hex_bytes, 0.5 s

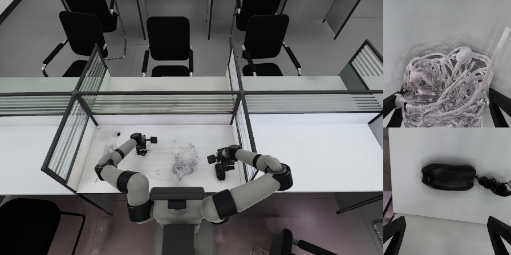R 203 1150 508, -1 100 0, -18 0 98, 89. L -327 1284 673, -1 100 -1, 21 -1 -98, 89. Camera 1302, 1 83 55, 100 -1 0

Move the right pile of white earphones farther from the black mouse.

80080080080080080000080B82A6027FC7FF80A015
